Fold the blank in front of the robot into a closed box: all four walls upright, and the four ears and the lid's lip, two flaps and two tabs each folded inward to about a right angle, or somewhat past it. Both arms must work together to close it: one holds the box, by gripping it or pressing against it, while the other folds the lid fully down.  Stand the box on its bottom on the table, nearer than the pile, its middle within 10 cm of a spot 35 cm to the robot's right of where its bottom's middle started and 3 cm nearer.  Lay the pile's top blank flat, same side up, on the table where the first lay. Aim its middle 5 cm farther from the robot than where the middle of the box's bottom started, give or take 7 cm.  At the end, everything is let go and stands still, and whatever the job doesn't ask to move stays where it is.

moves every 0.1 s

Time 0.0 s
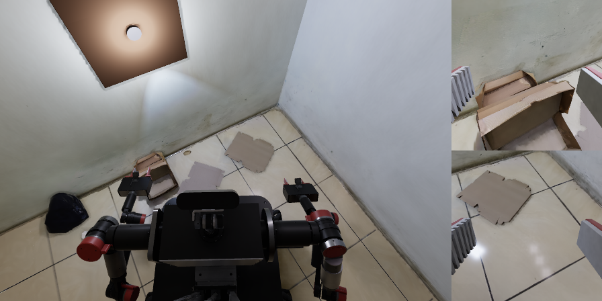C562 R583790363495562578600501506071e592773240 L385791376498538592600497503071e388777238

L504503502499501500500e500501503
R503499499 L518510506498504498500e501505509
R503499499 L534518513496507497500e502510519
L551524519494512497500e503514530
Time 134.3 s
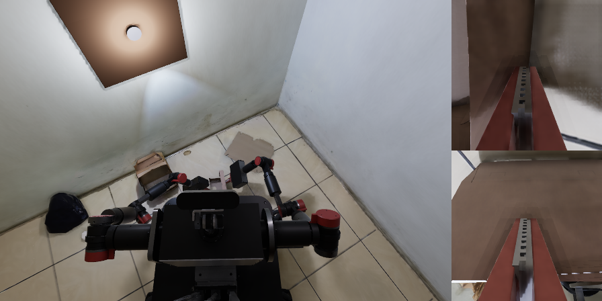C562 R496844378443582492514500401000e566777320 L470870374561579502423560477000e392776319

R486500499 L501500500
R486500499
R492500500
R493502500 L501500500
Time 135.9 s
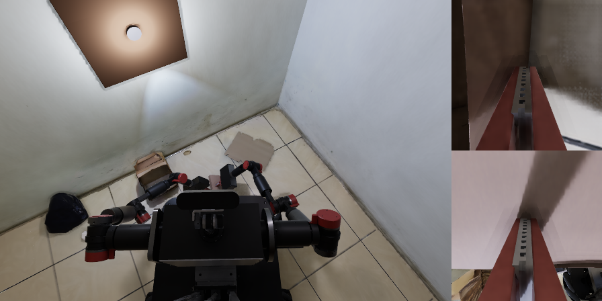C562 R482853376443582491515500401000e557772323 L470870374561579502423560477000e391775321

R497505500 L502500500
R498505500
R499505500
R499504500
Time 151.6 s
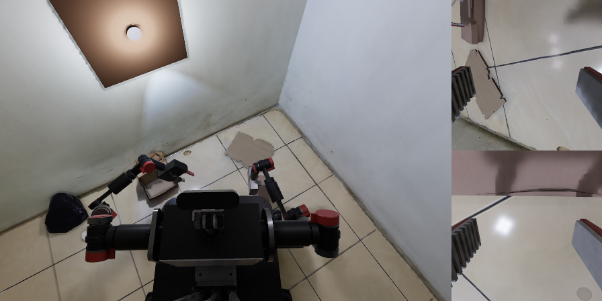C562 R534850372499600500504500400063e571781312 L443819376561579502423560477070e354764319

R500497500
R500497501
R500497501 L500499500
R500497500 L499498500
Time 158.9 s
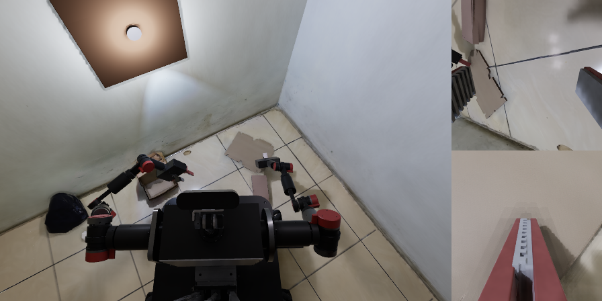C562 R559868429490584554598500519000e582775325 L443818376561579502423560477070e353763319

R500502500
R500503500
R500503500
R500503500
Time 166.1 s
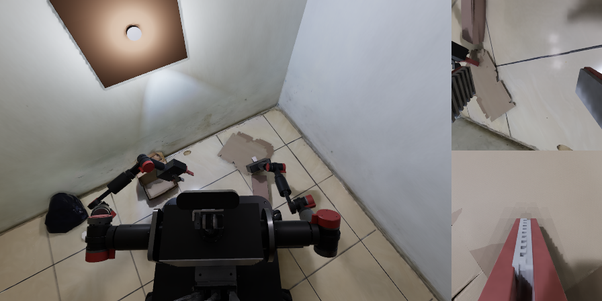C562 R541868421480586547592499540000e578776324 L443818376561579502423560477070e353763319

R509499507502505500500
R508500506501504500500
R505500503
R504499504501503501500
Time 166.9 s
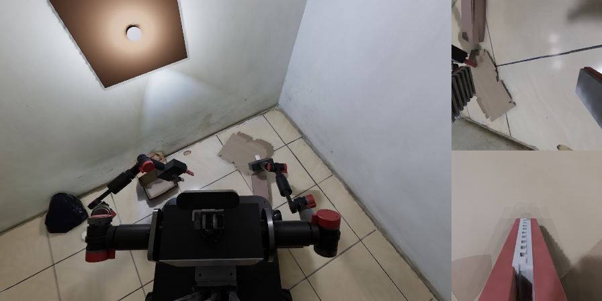C562 R547868425485584551595499530000e578776324 L443818376561579502423560477070e353763319

R504500503501503500500
R504499503
R503499503500502501500
R503500503
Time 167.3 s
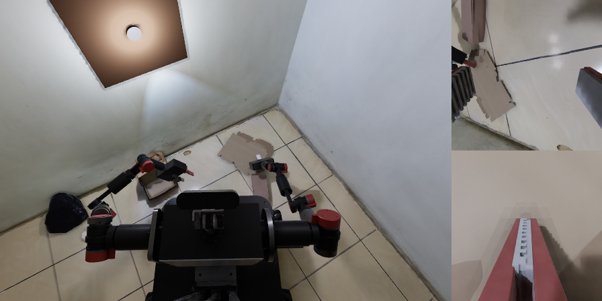C562 R548868426486584552596499527000e578776325 L443818376561579502423560477070e353763319

R502500502501501500500
R502499502501502500500
R503500502
hold
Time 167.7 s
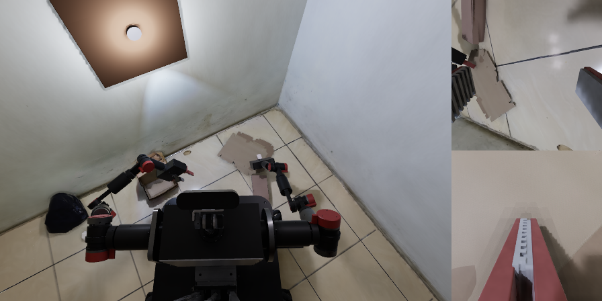C562 R549868427487584553597500525000e578775325 L443818376561579502423560477070e353763319

R500501500
R500502500
R500503500
R500502500
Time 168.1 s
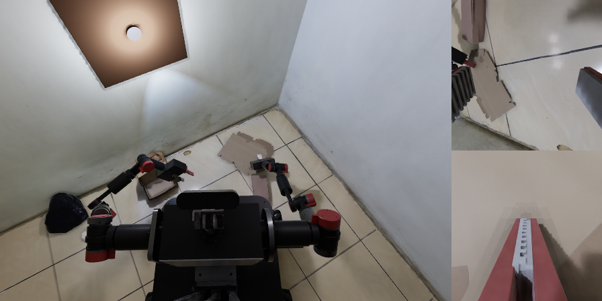C562 R550869427487584553597499525000e578775326 L443818376561579502423560477070e353763319

R499502501
R499503501
R500502500
R500502500
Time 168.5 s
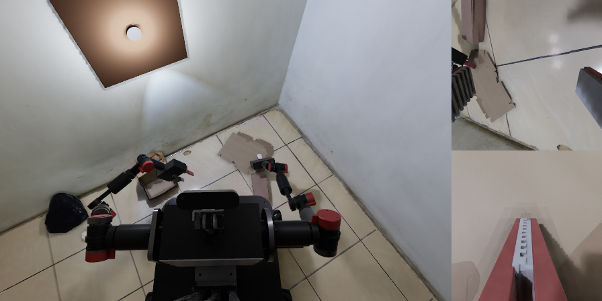C562 R550869428487583554597499525000e577774327 L443818376561579502423560477070e353763319

hold
hold
hold
hold
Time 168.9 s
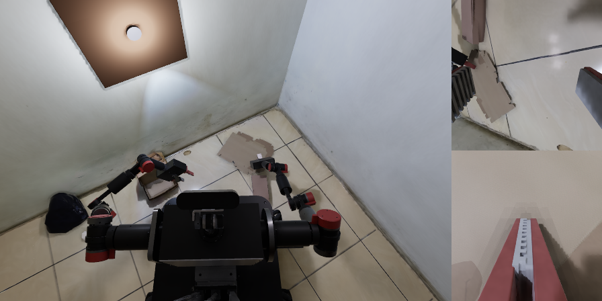C562 R550869429487583554597499525000e577774327 L443818376561579502423560477070e353763319

R494500497500495500500
R489500494500489500500
R492500496500492500500
R492500496500493500500
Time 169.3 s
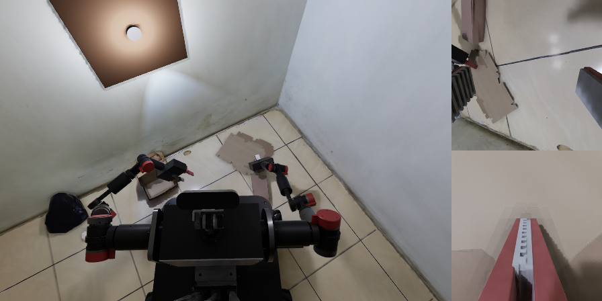C562 R546869427480583552593499536000e578775326 L443818376561579502423560477070e353763319

R488500494500489500500
R491500496500493501500
R492500497500496501500
R490500496500495500500
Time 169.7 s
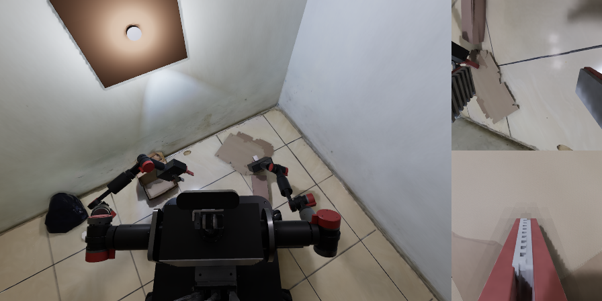C562 R542869425475583550589499546000e578775326 L443818376561579502423560477070e353763319

R490500495500495500500
R491500496500496500500
R492500496500496500500
R492500496500496500500
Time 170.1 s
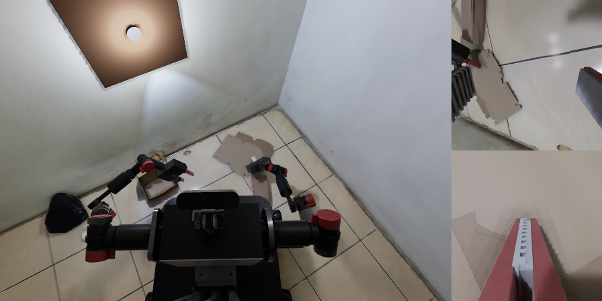C562 R539869423472583548586499552000e577775325 L443818376561579502423560477070e353763319

R494500497
R495500498
R495500498
R495500498499500499500
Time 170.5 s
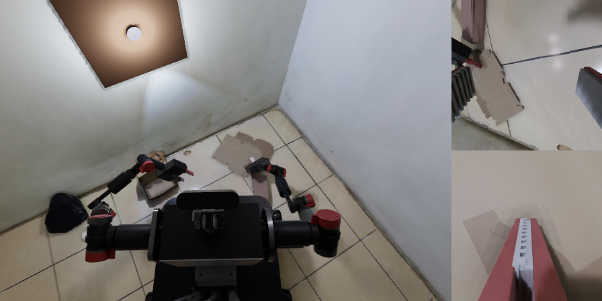C562 R536869422471583548585499553000e577776324 L443818376561579502423560477070e353763319

R495500498
R495500498
R496500498
R497500498
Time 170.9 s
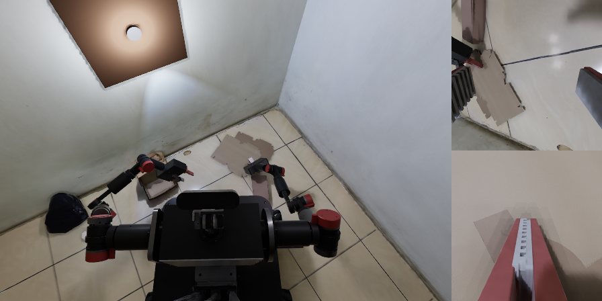C562 R535869421472584547585499553000e576776324 L443818376561579502423560477070e353763319

R497500499
R497500499499500500500
R497500499
R497500499
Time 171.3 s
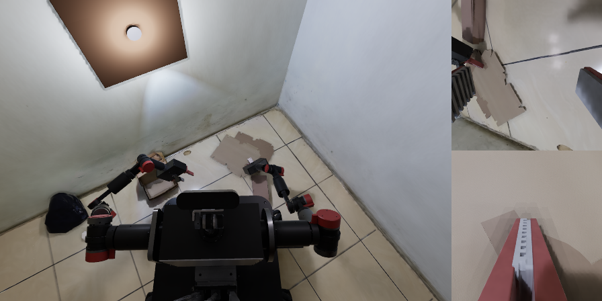C562 R533869420472584547585499553000e575776324 L443818376561579502423560477070e353763319

R497500498
R497500499
R497500499499500499500
R497500499
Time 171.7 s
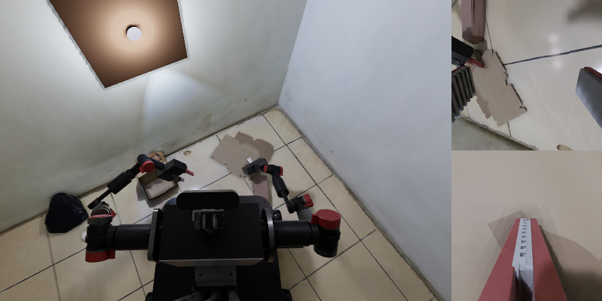C562 R532869420473584546585499553000e575776324 L443818376561579502423560477070e353763319

R497500499
R498500499
R498500499
hold
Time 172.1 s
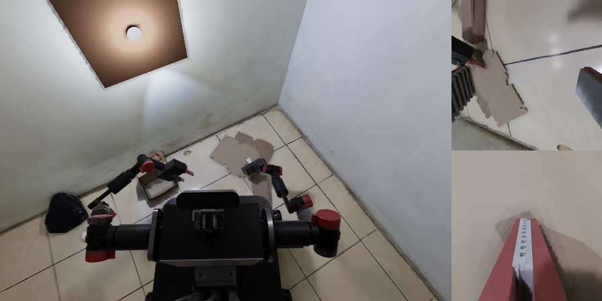C562 R531869419473585546585499553000e574776324 L443818376561579502423560477070e353763319

hold
hold
hold
R495500496499497500500
R490501493498493499500
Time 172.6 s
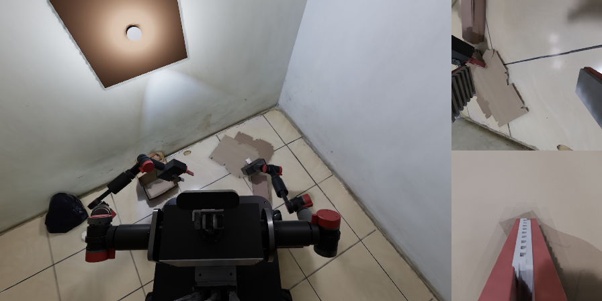C562 R530869418472585544583499556000e574776324 L443818376561579502423560477070e353763319

R489501493499493499500
R488501493499494500500
R488501492498493499500
R489501492498493499500
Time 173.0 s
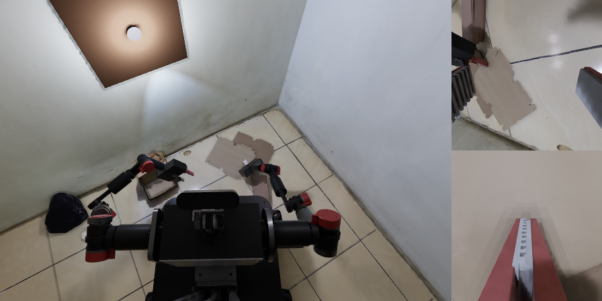C562 R525869415468586539577499564000e573775325 L443818376561579502423560477070e353763319

R489501491498495499500
R489501491498497499500
R489501491498498498500
R489502491498498498500
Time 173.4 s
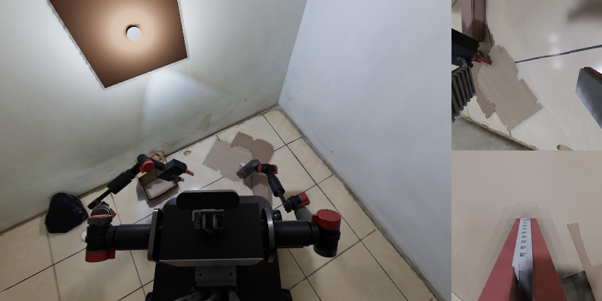C562 R521870411469588536574499568000e571775325 L443818376561579502423560477070e353763319

R488502491498497499500
R491501494
R492501493499497499500
R491501490498495498500
